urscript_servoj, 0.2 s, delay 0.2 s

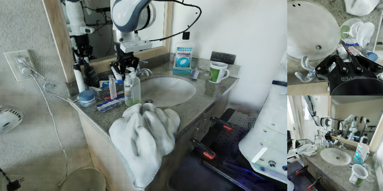R joints 9 14 2 -116 -1 131 20, 580 111 105, 0 -1 -100, 16 99 -1, 34. Camera 68 531 380, 60 -63 -50, -73 -69 -1
servoj([0.1516, 0.2523, 0.0402, -2.0324, -0.0214, 2.2798, 0.3406])
rq_move(157)

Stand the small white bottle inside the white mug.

servoj([0.1514, 0.2328, 0.0412, -2.0247, -0.0201, 2.2519, 0.3403])
rq_move(254)
